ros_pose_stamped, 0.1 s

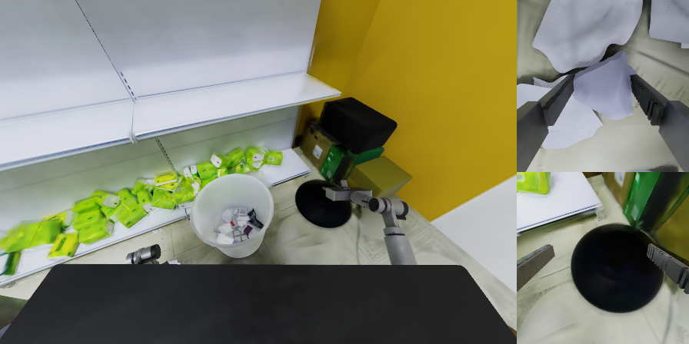R 650 -393 325, 73 1 -69, 2 -100 1, 92. L 298 469 42, -1 1 -100, -69 -73 0, 53. Base. Camera 144 1 1023, 66 0 -75, 0 -100 0
right_pose: {position: {x: 0.6499, y: -0.3930, z: 0.3252}, orientation: {x: 0.919, y: 0.010, z: 0.395, w: 0.001}}
right_gripper: {position: 0.0920}
left_pose: {position: {x: 0.2985, y: 0.4690, z: 0.0420}, orientation: {x: -0.929, y: 0.371, z: 0.009, w: 0.004}}
left_gripper: {position: 0.0528}
base: {forward: 0.0000, left: 0.0000, turn_left: 0.000}

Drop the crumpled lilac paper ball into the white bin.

right_pose: {position: {x: 0.6499, y: -0.3930, z: 0.3252}, orientation: {x: 0.918, y: 0.011, z: 0.396, w: 0.001}}
left_pose: {position: {x: 0.3187, y: 0.4805, z: 0.0767}, orientation: {x: -0.924, y: 0.382, z: 0.023, w: 0.031}}
left_gripper: {position: 0.0479}
